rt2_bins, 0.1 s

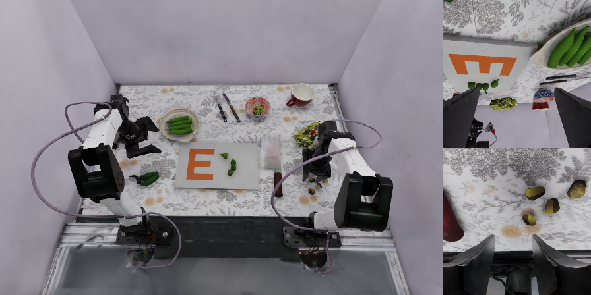R 205 -318 70, 10 4 -99, -10 -99 -5, 44. L 329 284 134, 13 -26 -96, 97 24 7, 92. Camera -198 2 934, 53 2 -85, 2 -100 -2

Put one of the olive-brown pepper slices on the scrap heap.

0 128 128 127 128 128 129 133 128 128 128 128 128 128 1
